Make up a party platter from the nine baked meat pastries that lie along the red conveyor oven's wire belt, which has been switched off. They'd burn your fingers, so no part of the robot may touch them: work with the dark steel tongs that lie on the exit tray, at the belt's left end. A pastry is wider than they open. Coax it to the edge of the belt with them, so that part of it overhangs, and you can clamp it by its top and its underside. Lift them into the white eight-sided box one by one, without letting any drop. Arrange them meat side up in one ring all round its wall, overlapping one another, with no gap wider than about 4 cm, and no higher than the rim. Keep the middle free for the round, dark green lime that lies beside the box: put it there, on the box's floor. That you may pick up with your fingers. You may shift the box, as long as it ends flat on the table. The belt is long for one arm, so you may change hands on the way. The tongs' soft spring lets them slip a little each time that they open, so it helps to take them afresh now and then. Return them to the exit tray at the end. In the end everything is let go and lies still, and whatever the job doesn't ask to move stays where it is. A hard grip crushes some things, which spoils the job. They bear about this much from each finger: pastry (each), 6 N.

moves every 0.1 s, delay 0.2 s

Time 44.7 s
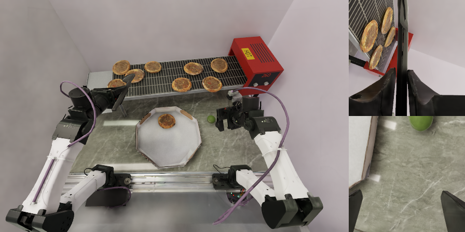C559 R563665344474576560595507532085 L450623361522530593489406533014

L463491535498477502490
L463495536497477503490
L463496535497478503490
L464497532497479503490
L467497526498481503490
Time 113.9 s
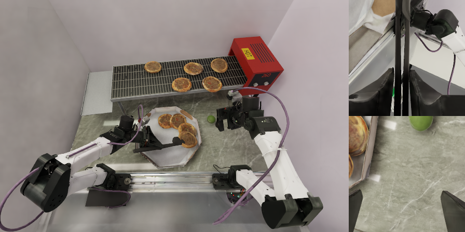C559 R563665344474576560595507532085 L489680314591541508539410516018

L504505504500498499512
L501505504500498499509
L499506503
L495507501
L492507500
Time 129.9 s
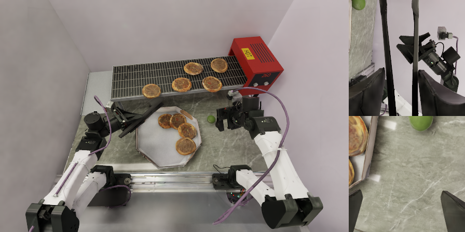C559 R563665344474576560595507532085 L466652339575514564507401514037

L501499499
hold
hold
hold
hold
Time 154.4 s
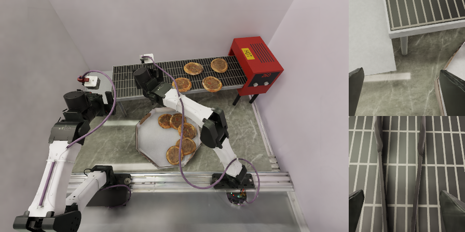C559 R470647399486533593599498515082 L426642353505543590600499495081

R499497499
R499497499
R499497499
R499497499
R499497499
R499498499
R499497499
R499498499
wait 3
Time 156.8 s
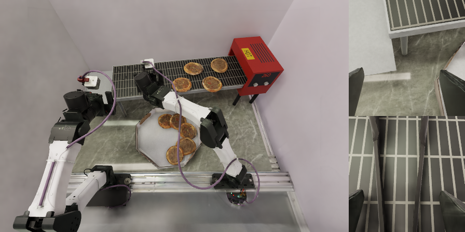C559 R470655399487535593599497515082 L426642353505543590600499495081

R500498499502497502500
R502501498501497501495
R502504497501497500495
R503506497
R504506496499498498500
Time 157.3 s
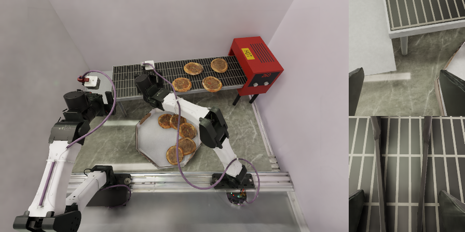C559 R469656400485532594599500516077 L426642353505543590600499495081

R504509496498498498500
R504512496498498498500
R504515496498498498500
R500500500500500500500
hold
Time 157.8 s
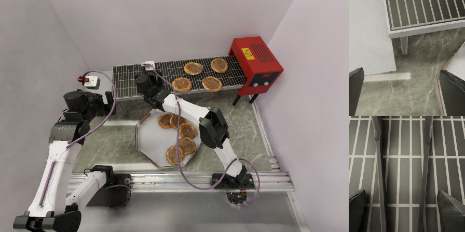C559 R469656400485530594599501516077 L426642353505543590600499495081

hold
hold
R500503500
R500502500
hold
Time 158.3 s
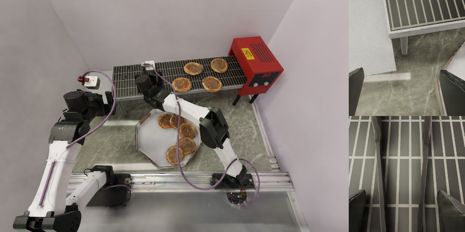C559 R469656400485530594599500516077 L426642353505543590600499495081

hold
R499500501501500501485
R499499501501500501485
R499499501501500501460
R499499501501500501460
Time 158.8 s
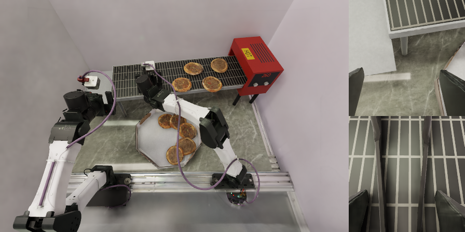C559 R469656400485531594599500516063 L426642353505543590600499495081

R499499501501500501460
R499499501501500501468
R499499501501500501478
R499499500500500501486
R500499500500500501486
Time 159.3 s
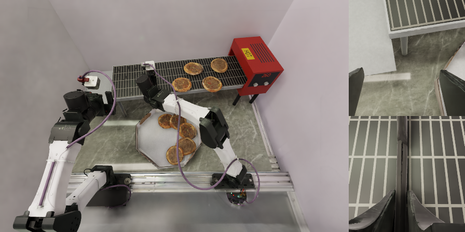C559 R469656400485530594599500515014 L426642353505543590600499495081

R500499500500500500486
R500487500
R500474500
R501461500
R503452499500500501490
R517453499498502506490
R530460499496504511490
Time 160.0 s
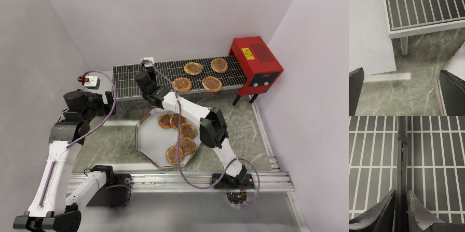C559 R468646401484528595599503515014 L426642353505543590600499495081

R544470500494506516490
R553462498495507521490
R555451492497507525490
R551444488500507528490
R536453486500504523490
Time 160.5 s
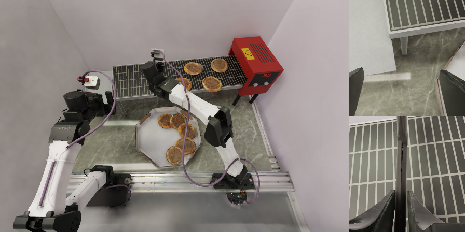C559 R481640404489532594598518506014 L426642353505543590600499495081

R533463484499504522490
R533470484499504522490
R529481485498503518490
R535475483499504520490
R538469481500505523490
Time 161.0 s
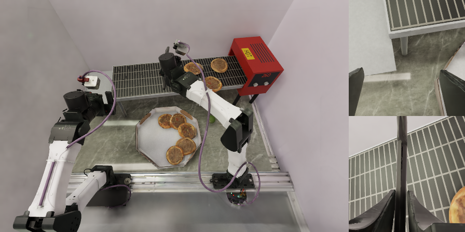C559 R495630401490531595591542497014 L426642353505543590600499495081

R531472481500503520490
R534470479501504522490
R535472477501505523490
R528482479500504519490
R530481477500505521490
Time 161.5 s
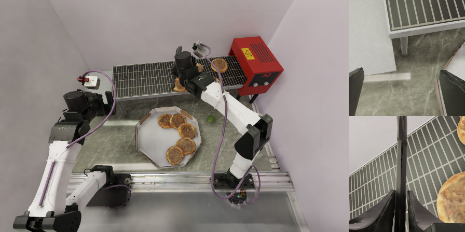C559 R507625396490530595579560489014 L426642353505543590600499495081

R532481474500505523490
R526487477500503519490
R530486474501505521490
R531487472501505522490
R524493476500504518490
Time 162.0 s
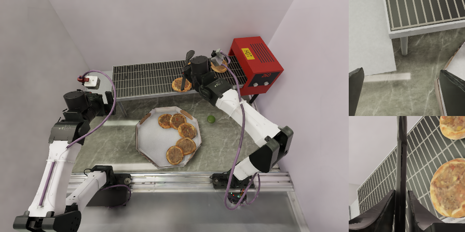C559 R519621390492529595563576482014 L426642353505543590600499495081

R526493474500505520490
R527494471500505522490
R522501475499504518490
R525501473500505520490
R525502471500506521490
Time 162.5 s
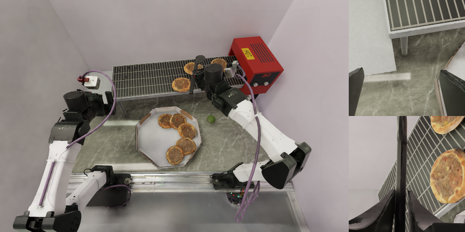C559 R529623381494530595543587476014 L426642353505543590600499495081

R520507476499504517490
R522506474499505519490
R521507475500505519490
R519513476498505517490
R517511478499504516490
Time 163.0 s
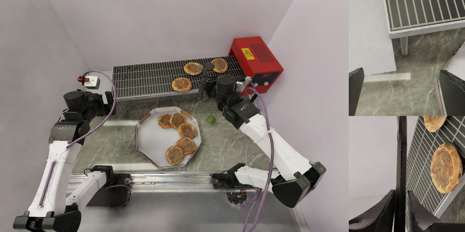C559 R537625373495529596521594473014 L426642353505543590600499495081

R513508482500504514490
R512512483499503512490
R510511486499503511490
R509508488499502509490
R508507490499502508490
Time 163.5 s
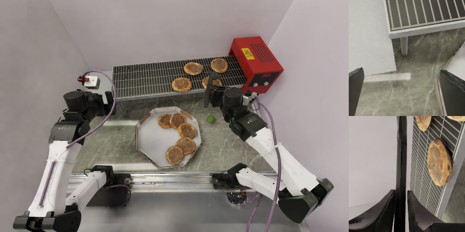C559 R543629366497529596504596471014 L426642353505543590600499495081

R507508490499501506490
R507508490499501506490
R507509490499501505490
R506508491499501505490
R504507493499500503490
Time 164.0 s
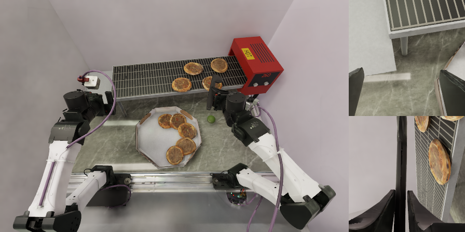C559 R546630364498529596496596471014 L426642353505543590600499495081

R502507495
R501506496
R501506496
R501505496
R501505496
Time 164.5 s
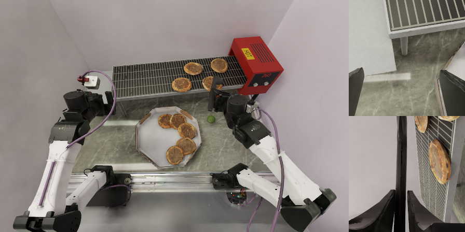C559 R546630363498529596493596471014 L426642353505543590600499495081

R501504496
R501503497
R500503498
R500503499
R500503500
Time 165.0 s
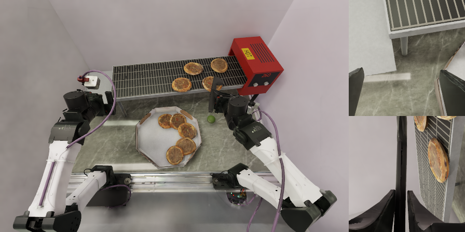C559 R547631362497528596492596471014 L426642353505543590600499495081

hold
hold
hold
hold
hold
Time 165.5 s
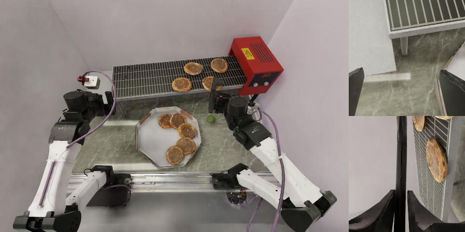C559 R547632362497529596493595471014 L426642353505543590600499495081

R501491512494500501490
R501482523489500501490
R503467538483500502490
R501459546480499504490
R503469542478497505490
R505478534477497506490
R504491522478496506490
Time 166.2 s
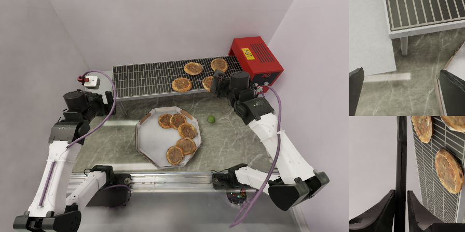C559 R549620379499546589490588455014 L426642353505543590600499495081

R504500518479496506490
R503505514481496506490
R504505512484497505490
R502503510487498505490
R500501504491498504490
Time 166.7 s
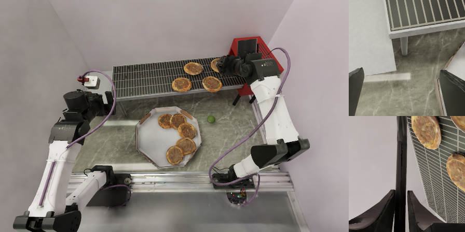C559 R553618391495564577485575436014 L426642353505543590600499495081

R499500502493499504490
R499500501495499503490
R499499504497500503490
R499500506498500503490
R499500506498501503490
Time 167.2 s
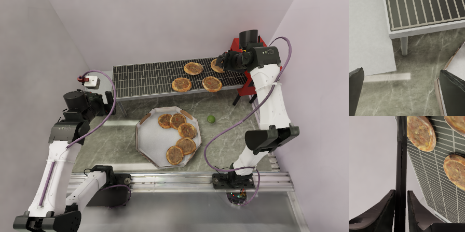C559 R553620394492571570482568429014 L426642353505543590600499495081

R499498507499501503490
R499496506
R499495503
R499494501
R499494500
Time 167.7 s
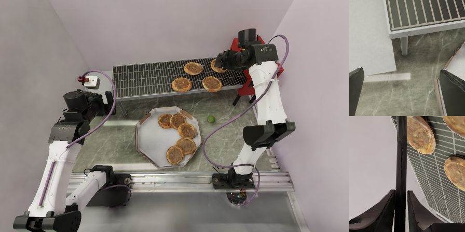C559 R553622397491573568480566427014 L426642353505543590600499495081

R499493500
R499493500
R499494500
R499497500
hold
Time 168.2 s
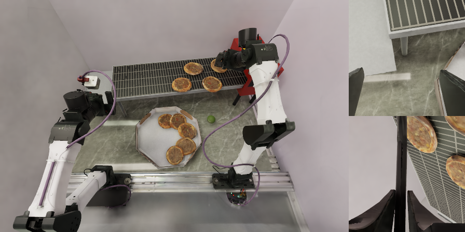C559 R553620397491572569480566428014 L426642353505543590600499495081

hold
hold
hold
hold
hold
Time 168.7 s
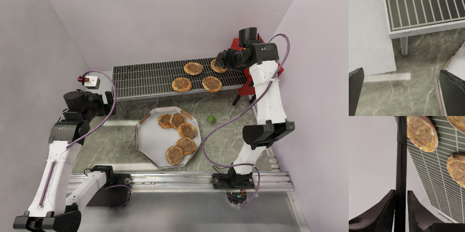C559 R553620397491572569479566428014 L426642353505543590600499495081

R500502501499500500490
R500505502498500501490
R500507502
R501510502497500501490
R502511502496500501490
R502513502496500501490
R502515503495500501490
R501514502496500501490
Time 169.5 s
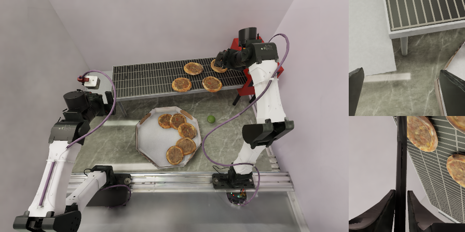C559 R553622398490573567479564426014 L426642353505543590600499495081

R501514501496500501490
R501515501495500501490
R502517502495500501490
R502518502494501501490
R502519502494501500490
